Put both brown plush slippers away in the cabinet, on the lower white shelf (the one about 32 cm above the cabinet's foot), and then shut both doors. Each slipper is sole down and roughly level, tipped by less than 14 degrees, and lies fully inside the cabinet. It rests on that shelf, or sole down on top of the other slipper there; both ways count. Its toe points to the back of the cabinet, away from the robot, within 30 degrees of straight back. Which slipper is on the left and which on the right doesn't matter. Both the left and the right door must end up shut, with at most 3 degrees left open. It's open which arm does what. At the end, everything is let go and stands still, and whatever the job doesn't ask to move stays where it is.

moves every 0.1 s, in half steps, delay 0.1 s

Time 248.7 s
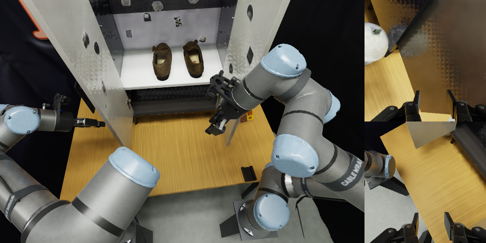C557 R519634332457590503533513593044 L408667360567567532574441468044

R623544446497492523500
R628550468502504523500
R634560502504524518500
R640568530505540515500
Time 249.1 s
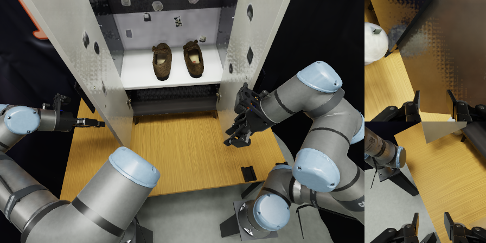C557 R532639326450586500529517594044 L408667360567567532574441468044

R635574563503554512500
R631576584500562509500
R616576600495564509500
R605572609491562510500
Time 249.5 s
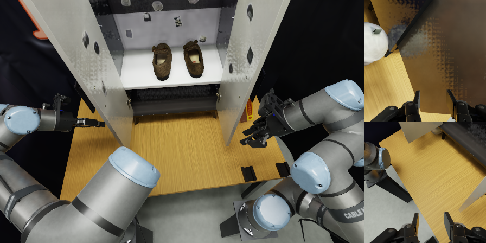C557 R548647332446583512546518587044 L408667360567567532574441468044

R588570616488558512500
R577568621486554517500
R559566625483548521500
R547564626483544525500
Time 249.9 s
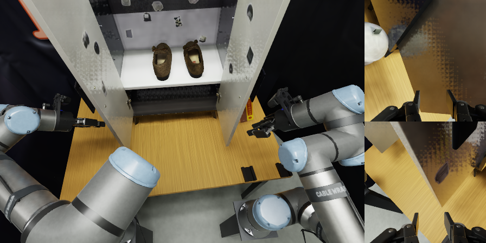C557 R559655346446581521565524572044 L408667360567567532574441468044

R530562629481538530500
R516562631480534535500
R508554617482526534500
R501548602486520532500
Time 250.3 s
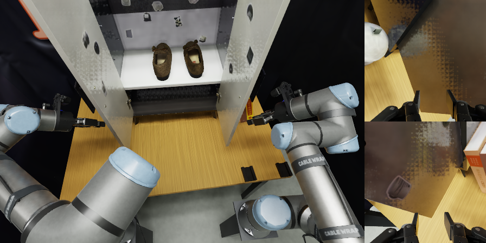C557 R563663363439576525572539557044 L408667360567567532574441468044

R498534571491514524500
R500524544494508516500
R500514524497504508500
R500508511
